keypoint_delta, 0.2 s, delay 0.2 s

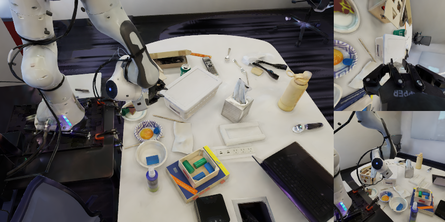R -17 856 815, 55 62 56, 43 -78 46, 37. Camera 1087, 0 78 63, 100 0 0

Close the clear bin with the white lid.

R502498497499499499498507494
